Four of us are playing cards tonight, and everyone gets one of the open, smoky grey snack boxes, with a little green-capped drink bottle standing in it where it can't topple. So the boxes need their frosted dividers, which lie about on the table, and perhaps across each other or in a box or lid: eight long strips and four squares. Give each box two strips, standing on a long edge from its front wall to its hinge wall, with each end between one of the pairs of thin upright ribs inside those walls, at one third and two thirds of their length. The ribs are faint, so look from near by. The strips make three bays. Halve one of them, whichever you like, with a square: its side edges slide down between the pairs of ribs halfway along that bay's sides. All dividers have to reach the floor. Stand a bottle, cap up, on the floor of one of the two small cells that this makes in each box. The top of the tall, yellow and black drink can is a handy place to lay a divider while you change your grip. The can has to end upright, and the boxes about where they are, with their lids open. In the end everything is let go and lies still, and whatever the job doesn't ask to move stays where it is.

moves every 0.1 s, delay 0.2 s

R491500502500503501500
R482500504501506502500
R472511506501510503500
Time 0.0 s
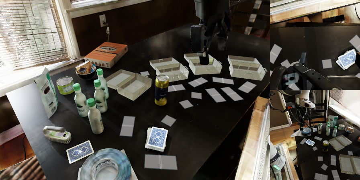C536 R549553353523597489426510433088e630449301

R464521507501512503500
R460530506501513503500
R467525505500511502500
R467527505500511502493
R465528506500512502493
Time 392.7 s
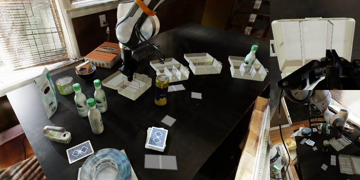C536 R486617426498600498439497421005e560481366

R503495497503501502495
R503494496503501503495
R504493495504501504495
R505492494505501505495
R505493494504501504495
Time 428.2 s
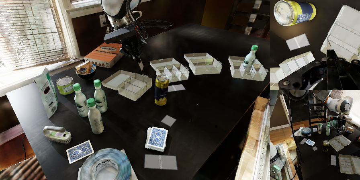C536 R498593427533594496408533522001e562477364

R490519495503522517499
R492517493503521516499
R495512490502516512499
R498510489501512509499
R499508488499509506499
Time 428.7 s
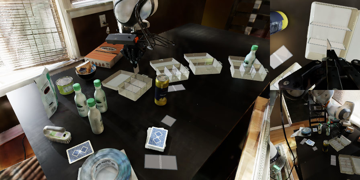C536 R493602432510599498412510547001e565476366

R499508488499507504499
R499508490498506503499
R499509491499505503499
R499510492499505503499
R500509492498504503499
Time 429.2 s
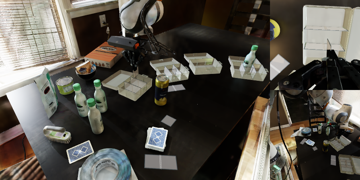C536 R492605431503600501416502555001e567475366

R500506492498504502499
R499504492497503501499
R499502492497502501499
R499502492497502500499
R499502492497502500499
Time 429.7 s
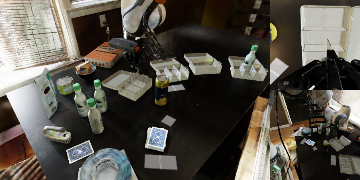C536 R493607431501600503418499557001e567475366

R499501493
R499501494
R499500495
R500500496
R501500498
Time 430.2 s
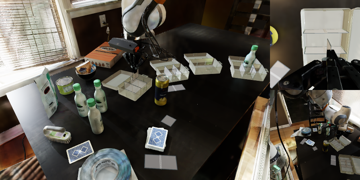C536 R492608430500600501419499559001e567475366

hold
R502499500
hold
hold
R500499502
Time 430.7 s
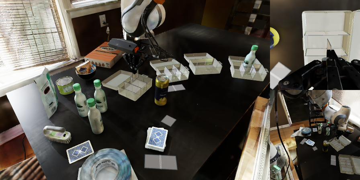C536 R492608429500600500419500559001e566475366

R499499502
R499499501
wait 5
R499502501
R498503500
R498504499
R497505499
R497506499
R497507499
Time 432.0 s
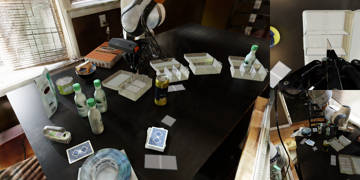C536 R492607429501600500419500558001e566474366

R498507500
R498507500
R498506501
R498506501
R498505501
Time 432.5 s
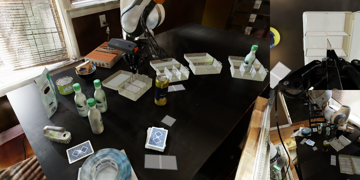C536 R492608428501600500419501558001e566475365

R498504501
R498502502
R498501502
R498500501
hold
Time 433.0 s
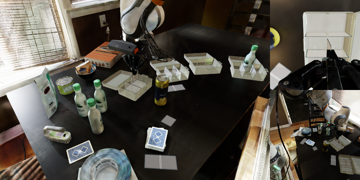C536 R492609428501600499419501558001e566475366

hold
hold
R499502500
R499504500
R500504500
R500503501
R500502501
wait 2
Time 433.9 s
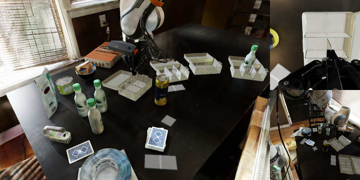C536 R492610428501600499419501558001e565476366

hold
hold
hold
hold
hold
hold
